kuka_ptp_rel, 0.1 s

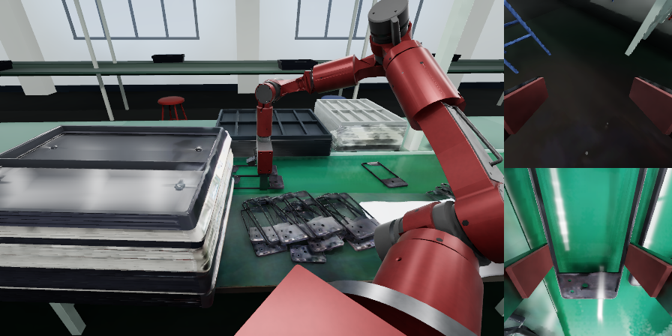R joints 38 51 -58 -73 129 72 -29, 498 -574 14, 0 0 -100, 67 -74 0, 77. L joints -80 -90 105 -102 16 45 -19, 575 406 -357, 75 -2 -66, -2 -100 1, 91. Torso joints 270. Base. Head -48 30. Camera 67 -39 456, 58 -64 -50, -74 -67 0

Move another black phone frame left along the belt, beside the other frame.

R: PTP_REL {A1 -0.28, A2 -0.04, A3 -0.03, A4 -0.12, A5 -0.10, A6 -0.31, A7 0.08}
R: GRIP(65.2)
L: GRIP(91.4)
